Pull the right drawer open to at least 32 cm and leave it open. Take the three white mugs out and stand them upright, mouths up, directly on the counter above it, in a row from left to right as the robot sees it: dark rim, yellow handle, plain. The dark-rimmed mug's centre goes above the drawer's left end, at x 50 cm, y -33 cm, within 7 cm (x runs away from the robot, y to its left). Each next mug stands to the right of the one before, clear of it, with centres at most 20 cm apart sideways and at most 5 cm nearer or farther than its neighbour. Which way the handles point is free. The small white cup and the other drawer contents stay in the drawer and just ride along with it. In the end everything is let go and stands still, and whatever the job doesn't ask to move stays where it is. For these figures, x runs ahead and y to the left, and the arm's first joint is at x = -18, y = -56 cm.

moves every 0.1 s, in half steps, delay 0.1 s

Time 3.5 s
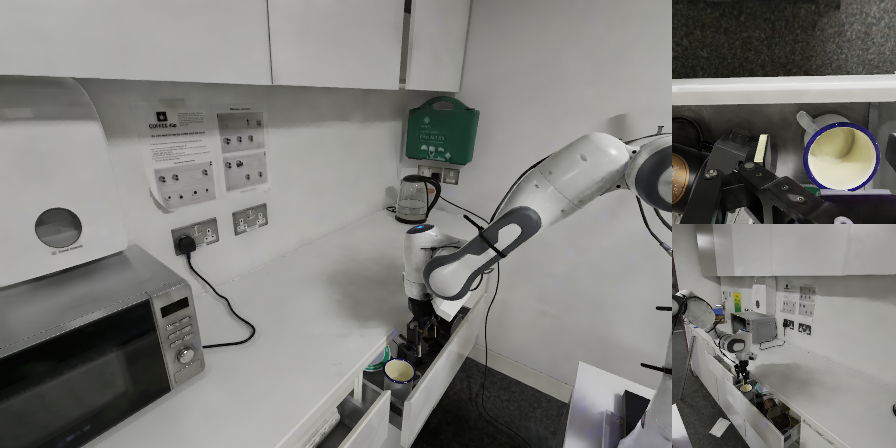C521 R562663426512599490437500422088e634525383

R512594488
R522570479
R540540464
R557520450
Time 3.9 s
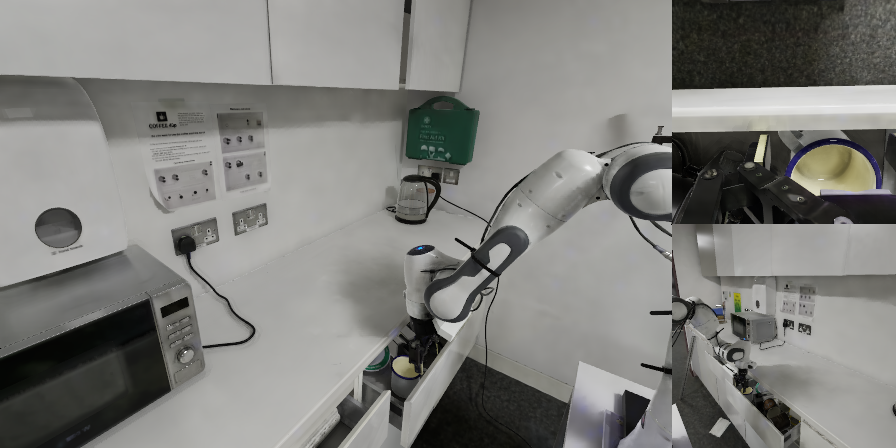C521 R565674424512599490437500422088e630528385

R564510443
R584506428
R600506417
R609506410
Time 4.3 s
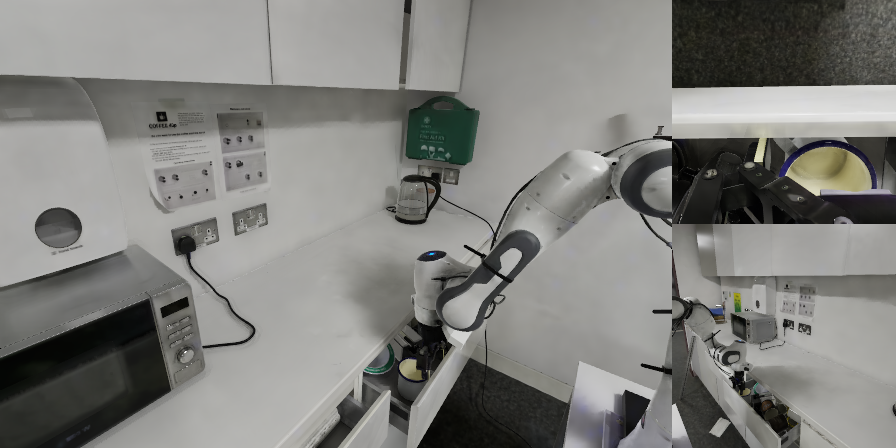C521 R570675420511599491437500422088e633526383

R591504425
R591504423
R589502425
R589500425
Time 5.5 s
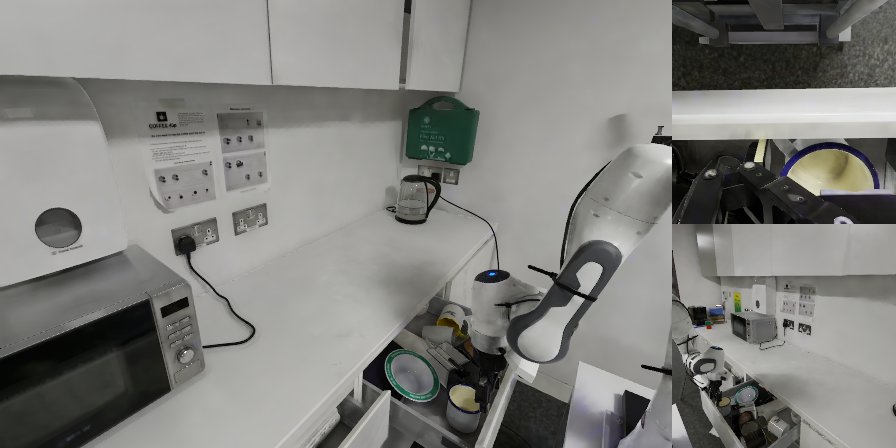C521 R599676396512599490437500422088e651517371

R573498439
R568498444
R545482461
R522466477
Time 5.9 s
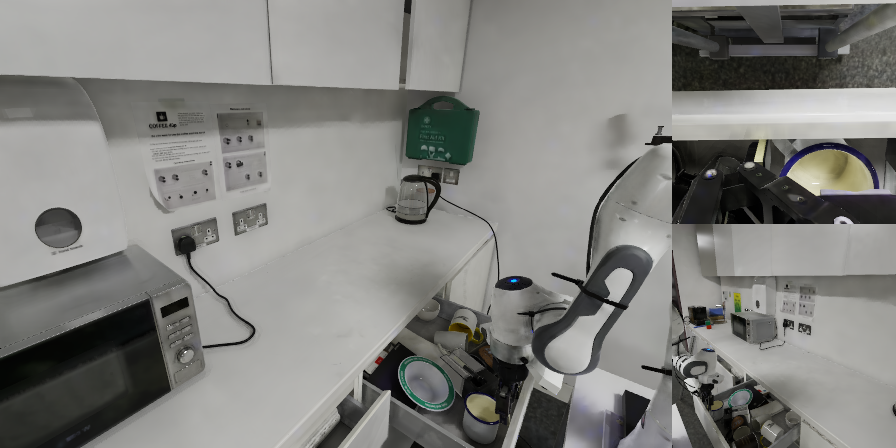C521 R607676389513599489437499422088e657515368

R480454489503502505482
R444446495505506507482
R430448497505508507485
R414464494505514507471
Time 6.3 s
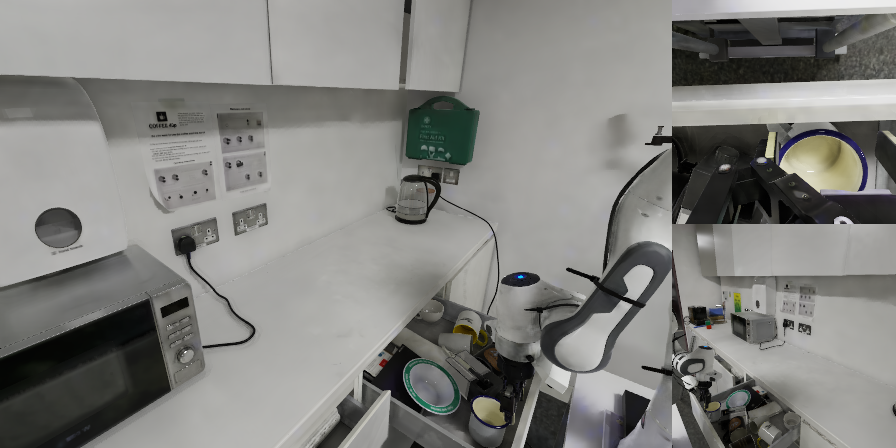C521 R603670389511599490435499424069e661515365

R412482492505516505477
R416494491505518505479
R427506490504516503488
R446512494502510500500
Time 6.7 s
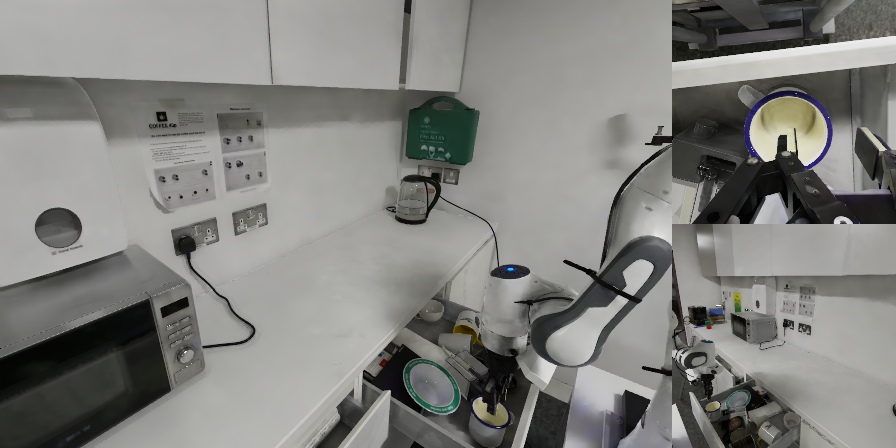C521 R592666388507599492429499430046e660515364

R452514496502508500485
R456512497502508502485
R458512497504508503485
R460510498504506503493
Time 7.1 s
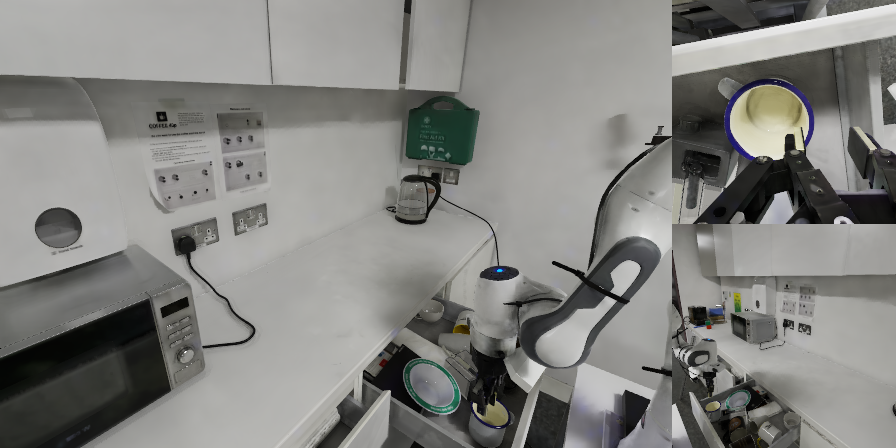C521 R587667387506599492425499434031e656515365

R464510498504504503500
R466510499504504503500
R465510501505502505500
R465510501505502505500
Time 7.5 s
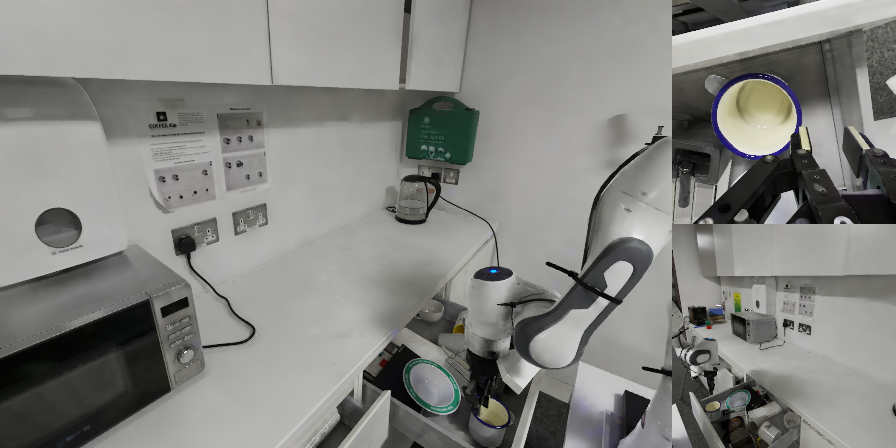C521 R584667386506600492423499437031e654516366

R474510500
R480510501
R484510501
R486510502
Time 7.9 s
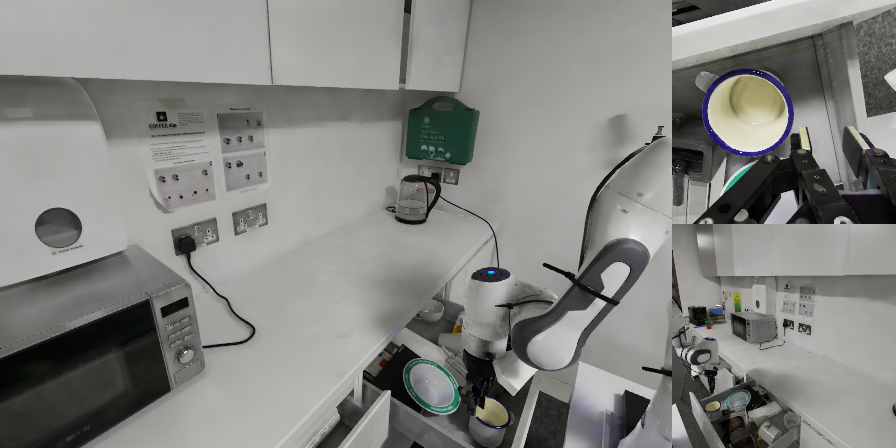C521 R582667386505600492422499438031e653516367

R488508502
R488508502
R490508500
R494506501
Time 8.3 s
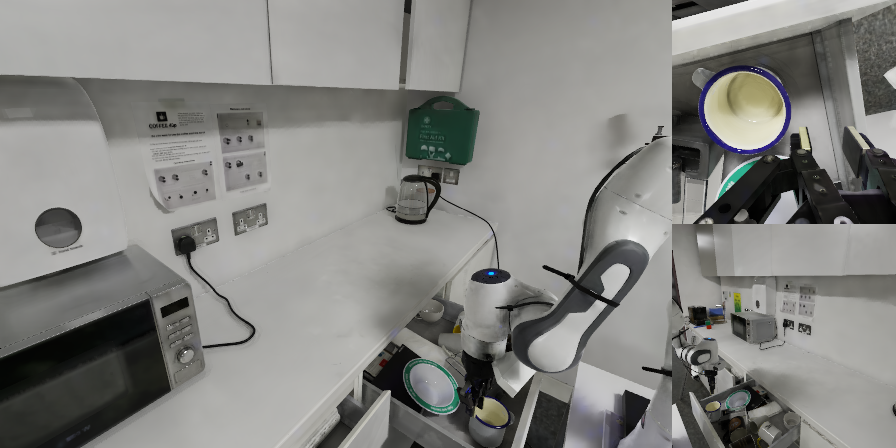C521 R581668386504600494422499437031e652516367

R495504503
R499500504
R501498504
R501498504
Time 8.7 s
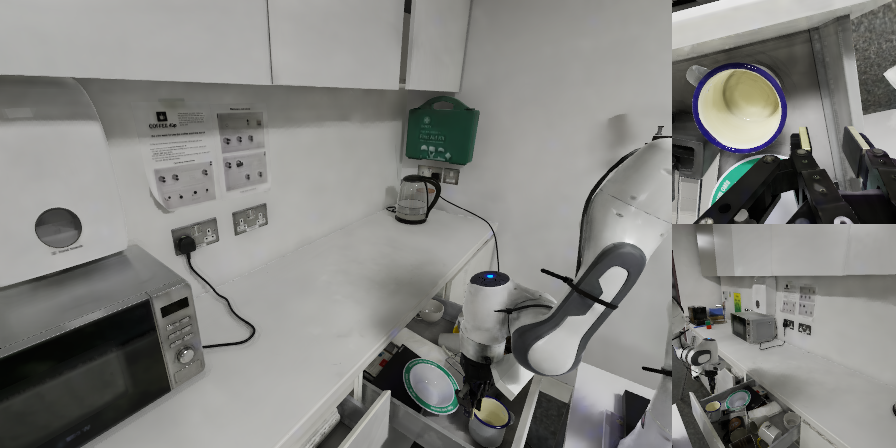C521 R580669386504600494423499437031e651516367

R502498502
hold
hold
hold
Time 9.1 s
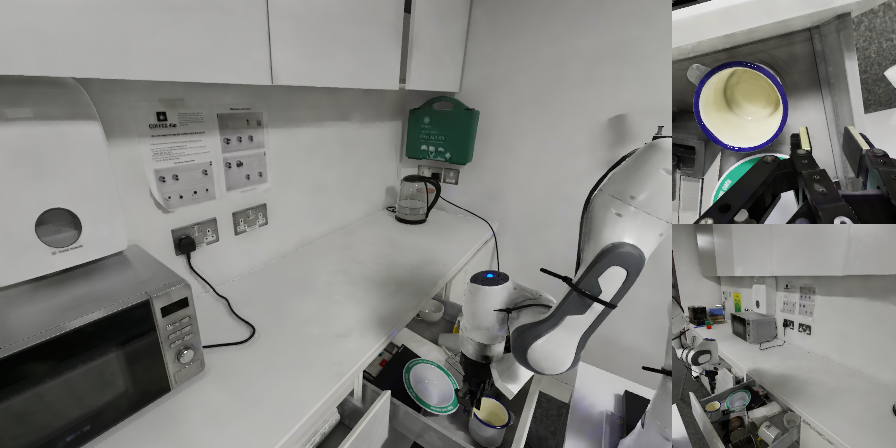C521 R580669387504600494422499437031e651516367

R526510512
R551520524
R551520524
R546538517
R533546509
R524554504
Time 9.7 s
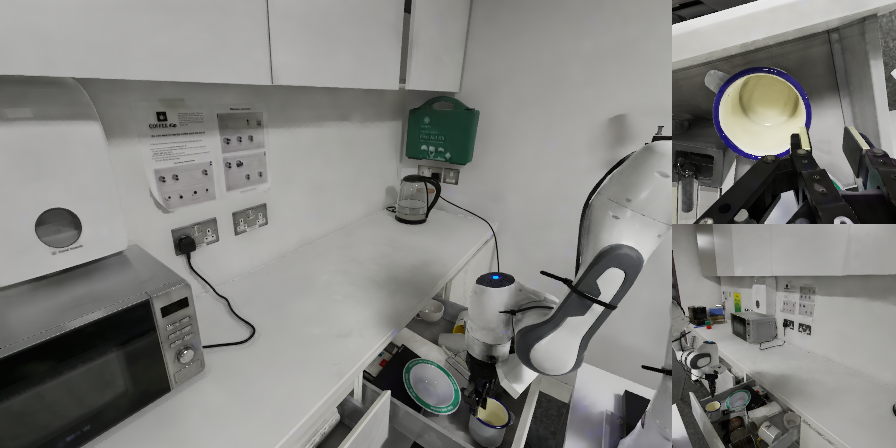C521 R586672389504600494421499438031e649517369

R520550503
R515546504
R511540506
R509534507
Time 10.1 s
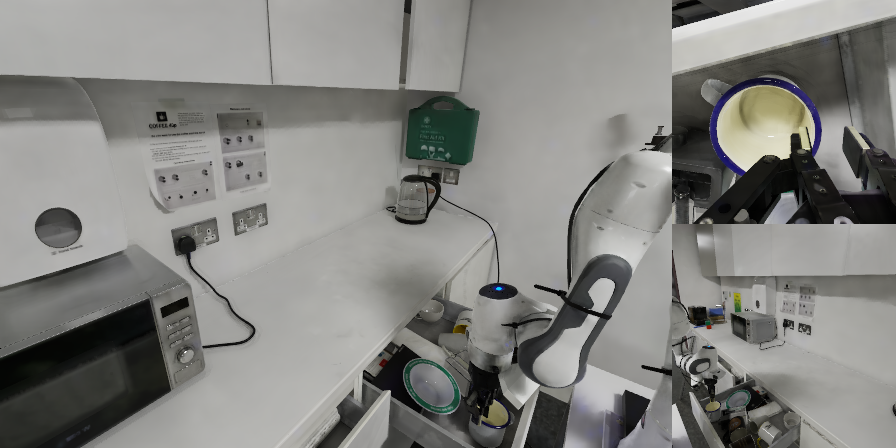C521 R587679389504600494422499438031e644519371

R507530507
R507526507
R505526507
R505526507
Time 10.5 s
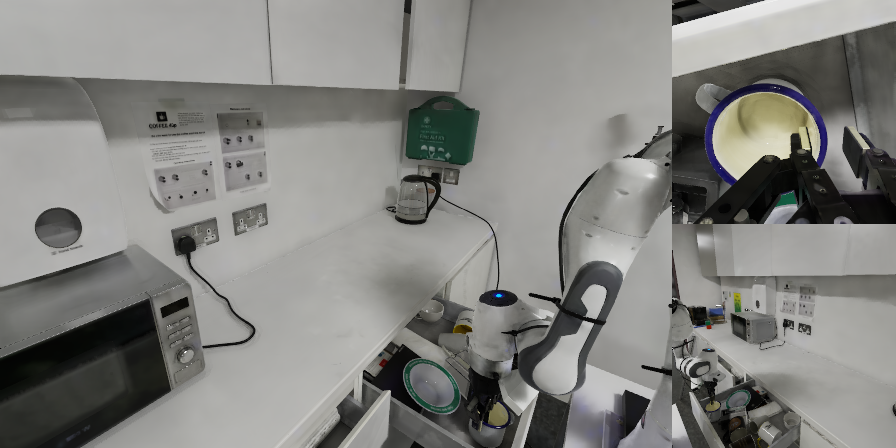C521 R588682388504600494422499438031e640520373

R503522507
R503516509
R501510508
R501506508
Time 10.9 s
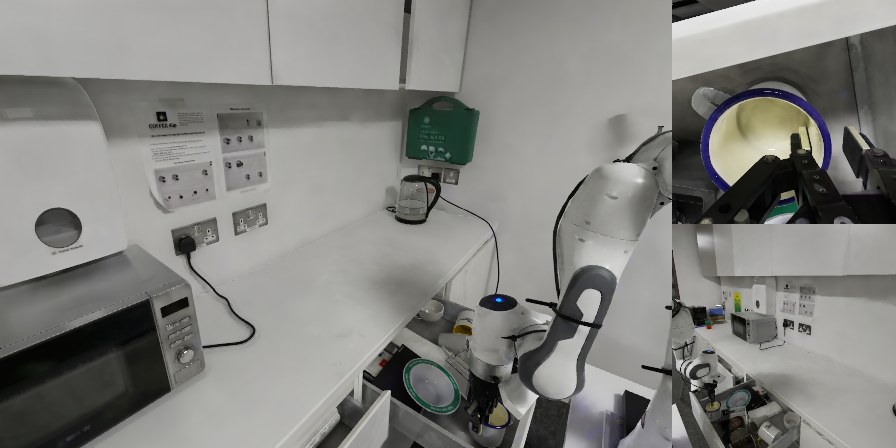C521 R588684388504600494422499438031e638521375

R501504508
R503504509
R503504507
R502502502
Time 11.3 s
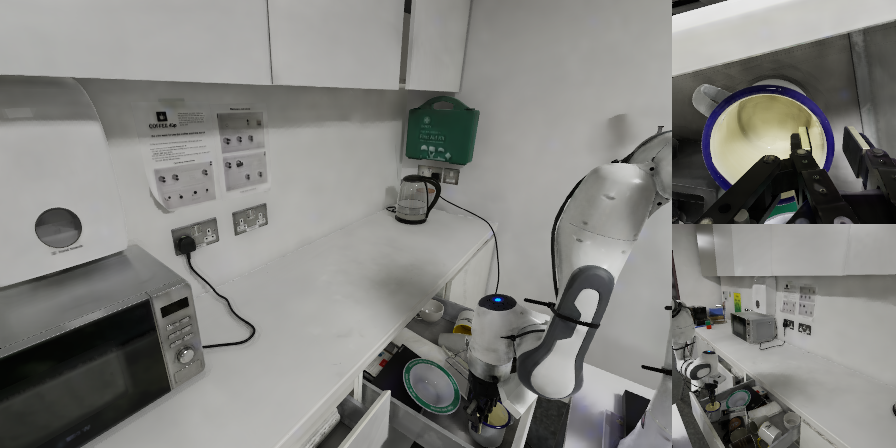C521 R588685389504600494422499438031e638522375

hold
hold
hold
hold
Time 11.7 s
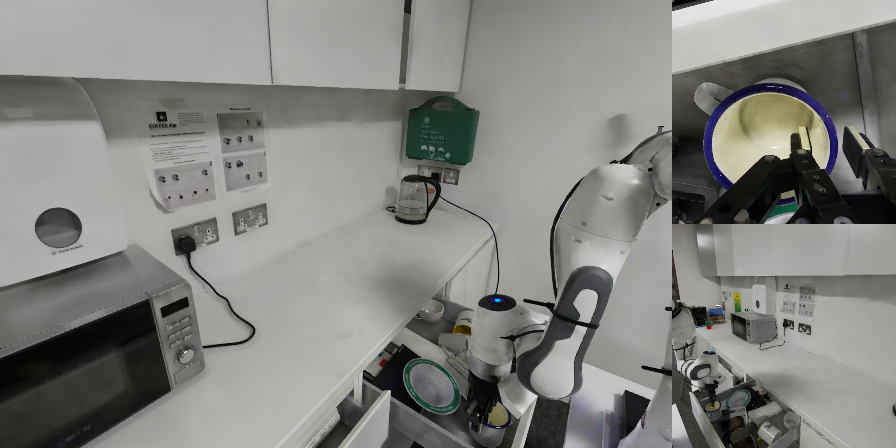C521 R588685389504600494423499437031e638522375

hold
hold
hold
R500500500500500500468
R500500500500500500468
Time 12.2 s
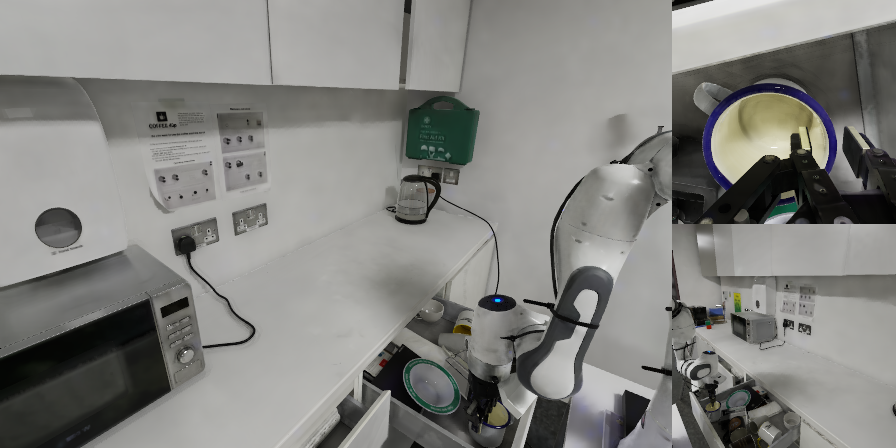C521 R588685389504600494423499437029e638522375

R500500500500500500471
R500500500500500500480
R500500500500500500489
R500500500500500500491
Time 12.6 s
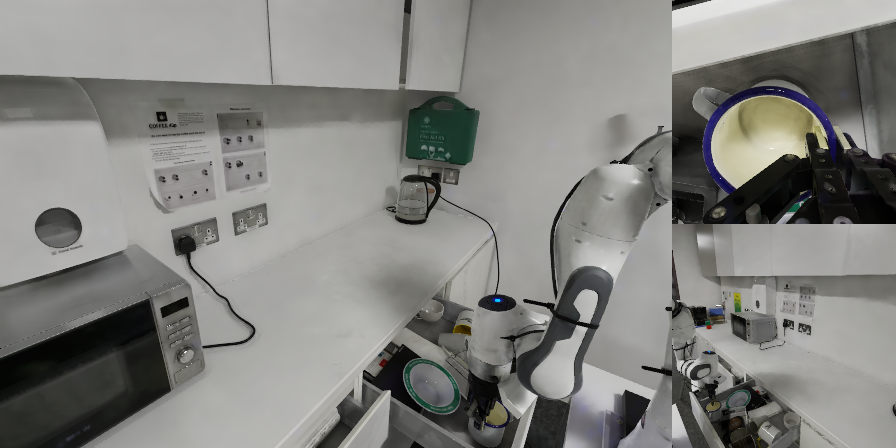C521 R588685389504600494423499437009e638522375

R500500500500500500491
R500500500500500500491
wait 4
R500470500
R500438500
R500392500
R502352500
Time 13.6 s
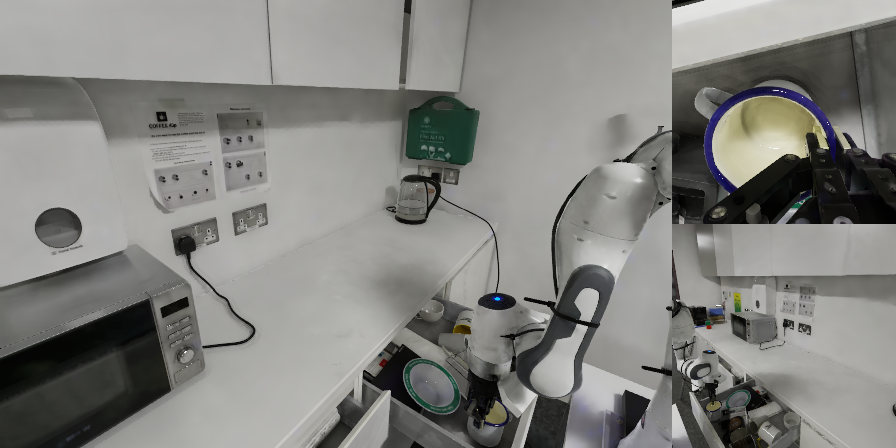C521 R588682390504600494423500436008e643520373

R485330506500502500491
R470324511
R442342523500504500491
R420366534500506500491
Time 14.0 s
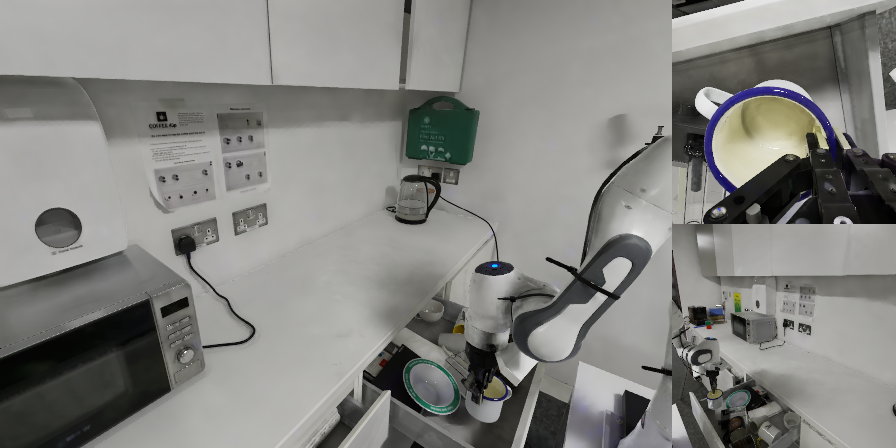C521 R582660392504600494423499436008e657515366

R404388543498510498491
R395404552499512496491
R390412557499512496491
R385416561499512494491
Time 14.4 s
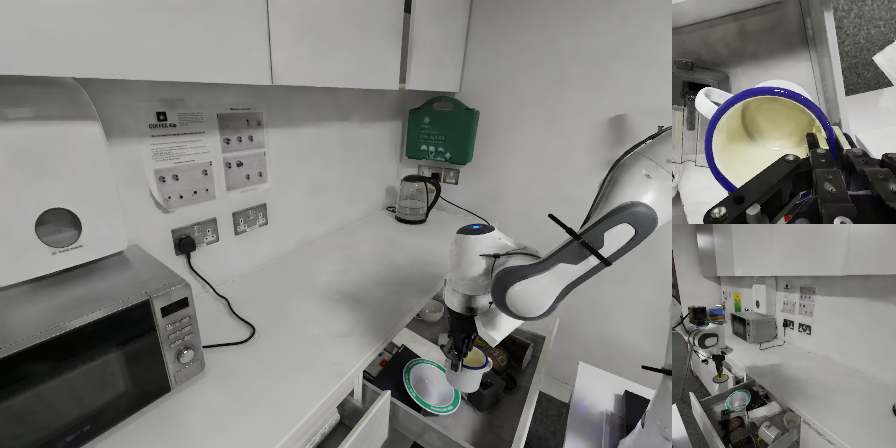C521 R567643397501600494422497438008e660515364

R383420562499512492491
R382420564501512492491
R380420566501512492491
R380420566501512492491
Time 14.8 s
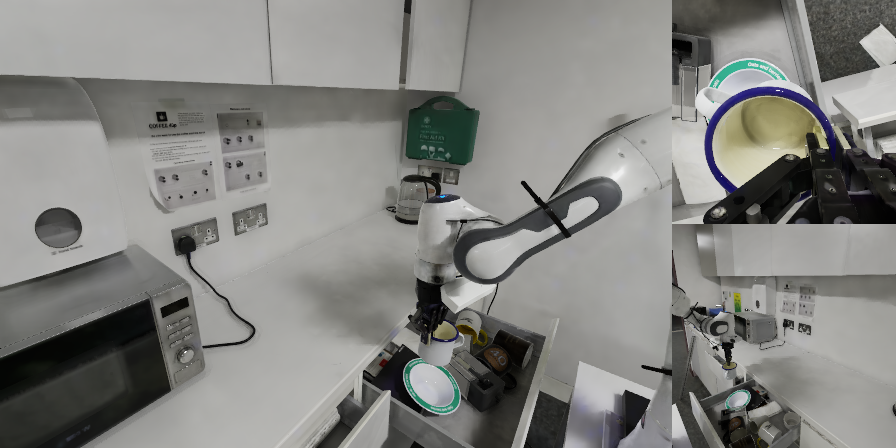C521 R550630405500600493420496440008e651517369

R380420566501512492491
R378418566501514492491
R389428561499512492491
R400436555499512492491
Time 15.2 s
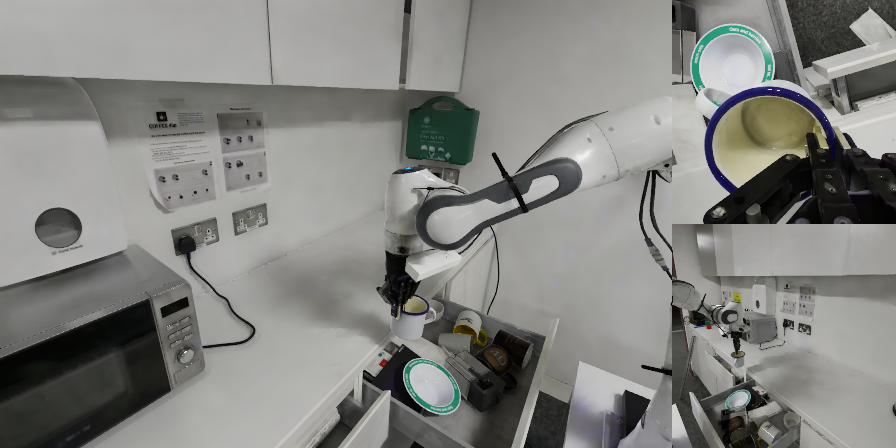C521 R533617412500600493419496442008e641520374

R433462542499510492491
R461482530501510492491
R485496520501508492491
R498500512501508492491
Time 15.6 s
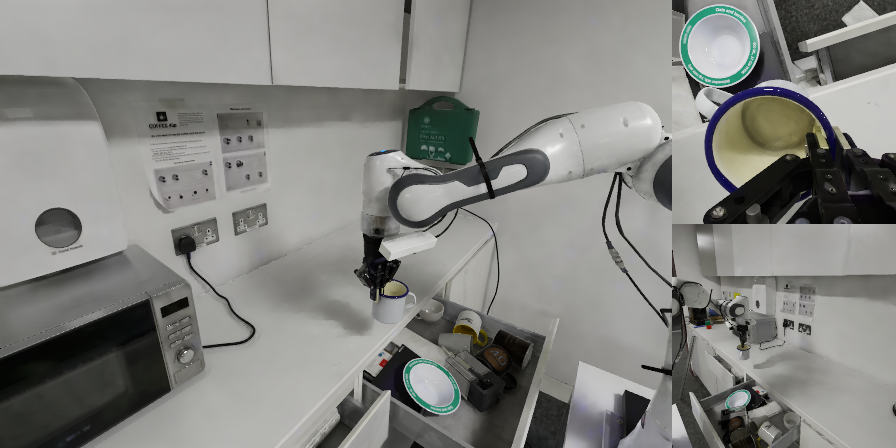C521 R524612416501600492418496443008e634524378

R505498509503506492491
R505496509503506492491
R503498507503506494491
hold
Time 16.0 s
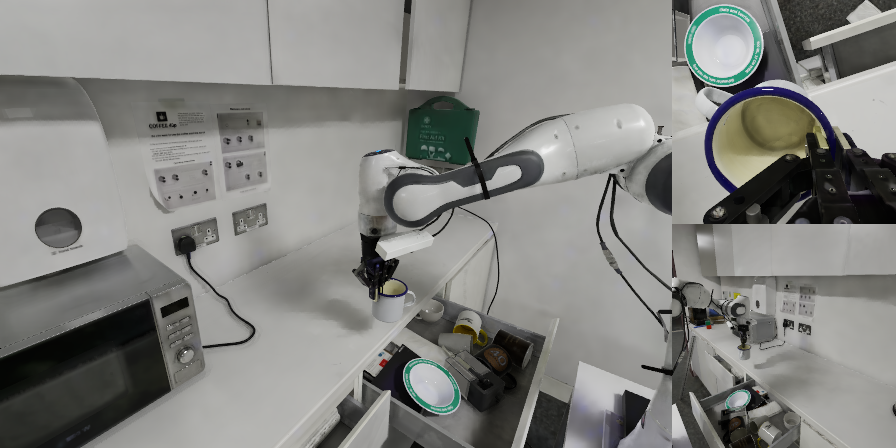C521 R525612418503600493416499445008e632525379

hold
hold
hold
hold
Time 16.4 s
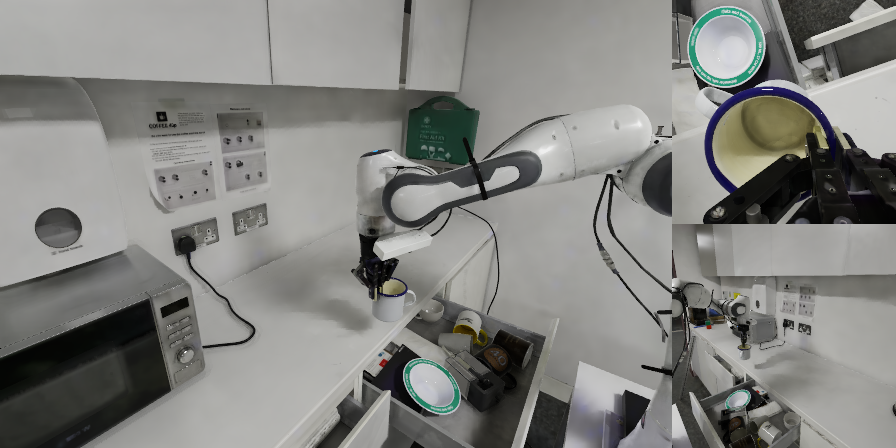C521 R524612418504600494416500446008e632525379

hold
hold
hold
hold
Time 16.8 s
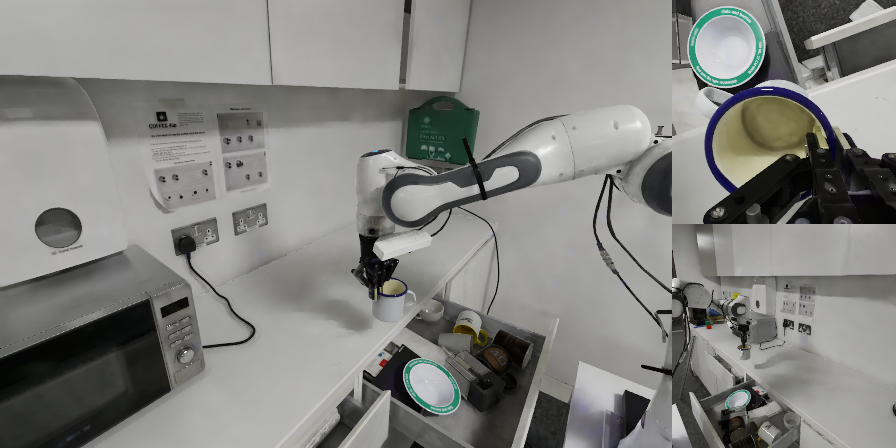C521 R524612418504600494416500446008e631526380

hold
R480510501
R457522505
R432534507
R411546510500502500491
R407550512
R403552513
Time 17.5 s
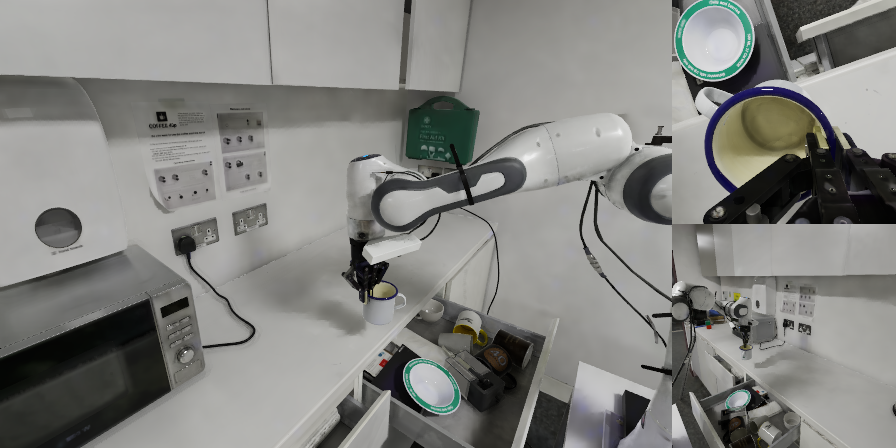C521 R516617419503600493416499446008e625531382

R401552513500504500491
R407546512
R422548508
R438548506
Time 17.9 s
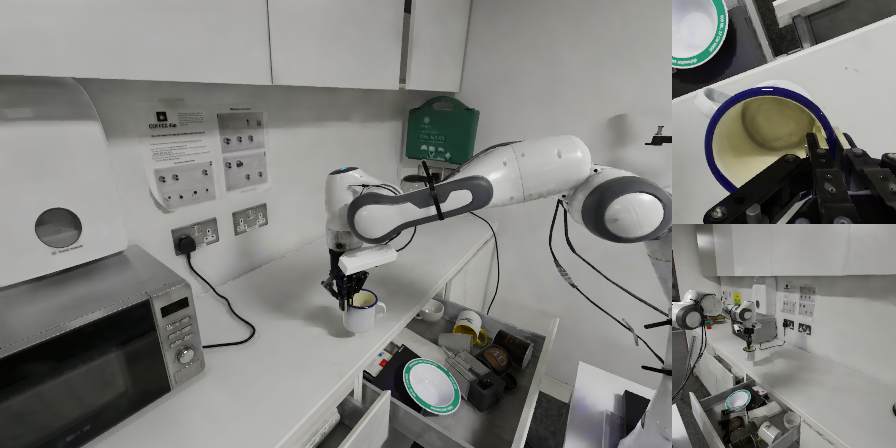C521 R504624420503600493415499447008e615540386

R453546505
R463540502
R474526500
R482520499
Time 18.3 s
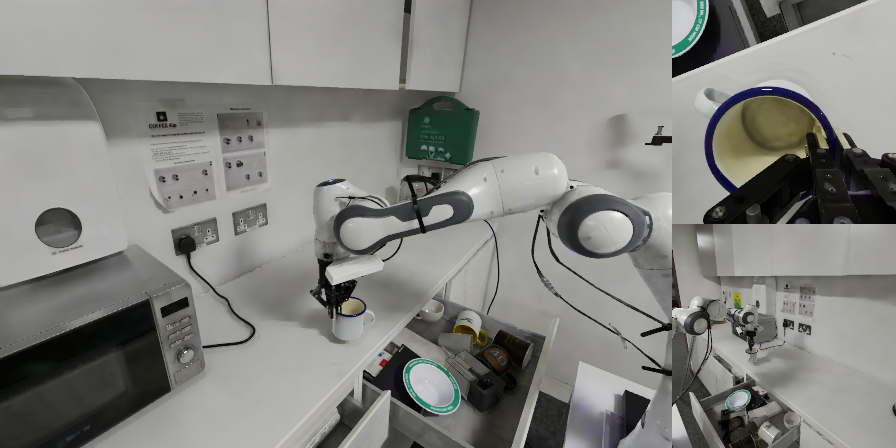C521 R499630421503600492415498448008e609547388

R488518498
R492520497
R494522497
R492524497
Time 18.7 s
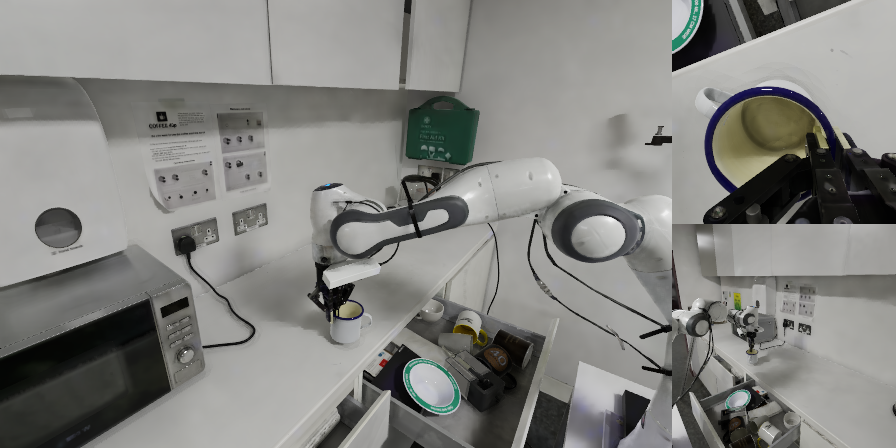C521 R498633421503600492415499448008e608549388

R492526497
R490522498
R490516498
R490510498
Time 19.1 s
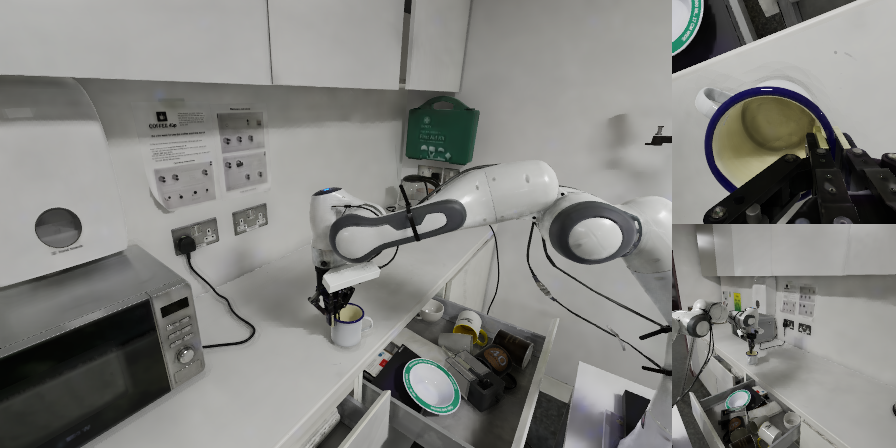C521 R499635421504600492415499448008e608549388

R490508498
R490508498
R490508498
R492508499
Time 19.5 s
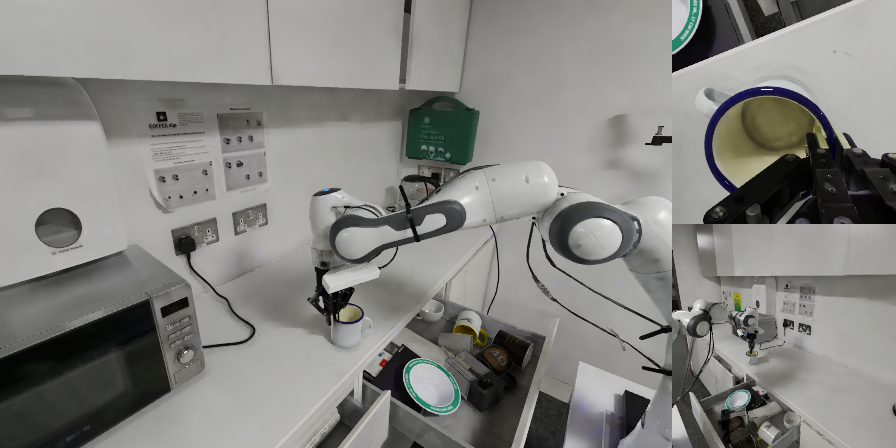C521 R498635421504600492415499448008e607550388

R496508499
R498508500
R500506502
R502506502
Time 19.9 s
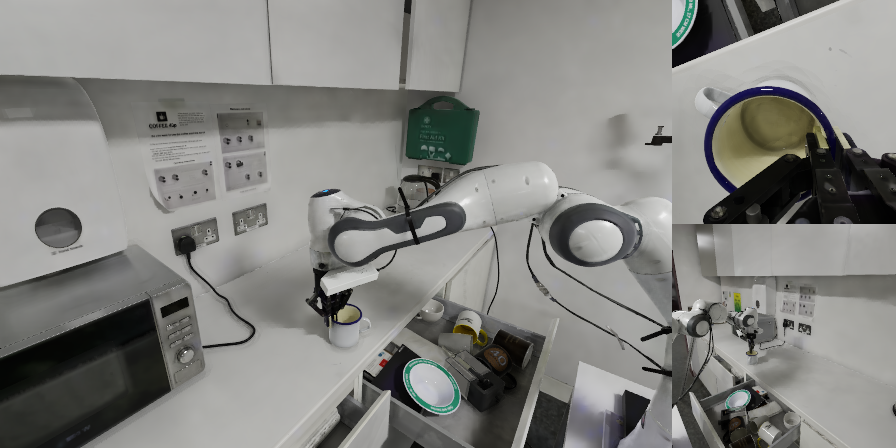C521 R497635421503600494415499448008e607550387

R502506502
R502506502
R502506500
R502506500
R502506500
R502506500
R502506500
R502506500498502500521
R502506500498502500521
R502506500498502500521
